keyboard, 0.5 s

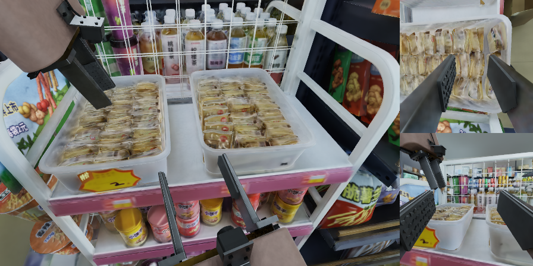R -5 213 168, -34 -34 88, 93 0 36, 71. L -150 171 297, 28 95 16, 13 13 -98, 35. Camera 345, 0 65 76, 100 0 0

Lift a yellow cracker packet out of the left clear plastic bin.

L> a3 f17 s29 k6 j2
